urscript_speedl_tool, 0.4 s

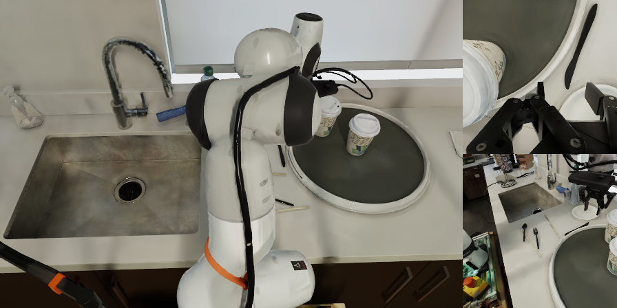R 196 800 851, 0 100 -2, -94 -1 -33, 54. Camera 913, 0 76 65, 100 0 0

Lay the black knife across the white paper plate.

speedl(in_tool([0.012, 0.030, 0.047, 0.00, -0.01, 0.23]), a=5)
rq_move(98)
